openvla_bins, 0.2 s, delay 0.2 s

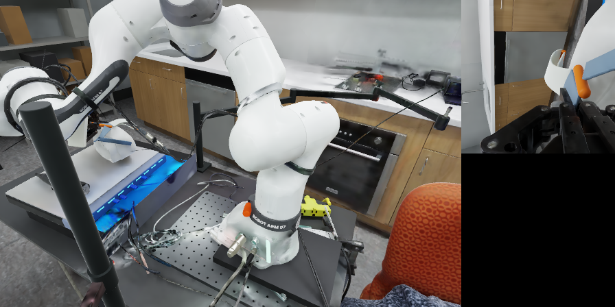R -422 -100 866, 33 -6 94, -14 98 12, 5. Camera 634, 0 -85 -53

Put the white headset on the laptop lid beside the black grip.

128 127 128 128 128 128 1
